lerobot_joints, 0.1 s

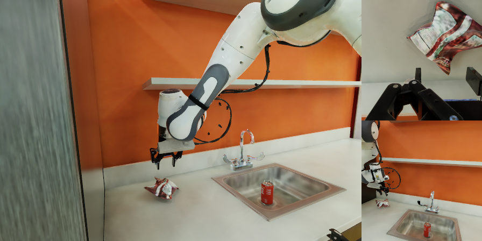R joints 13 32 8 -108 -30 156 44, 667 248 250, 35 -1 -94, 2 100 -1, 67. Camera -44 462 547, 92 -38 -13, -38 -92 -3
{"j1.pos": 13.0, "j2.pos": 32.1, "j3.pos": 8.3, "j4.pos": -107.6, "j5.pos": -30.1, "j6.pos": 155.6, "j7.pos": 44.1, "grip.pos": 76}

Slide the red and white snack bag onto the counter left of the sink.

{"j1.pos": 11.4, "j2.pos": 44.9, "j3.pos": 11.3, "j4.pos": -88.9, "j5.pos": -26.2, "j6.pos": 148.2, "j7.pos": 36.9, "grip.pos": 77}
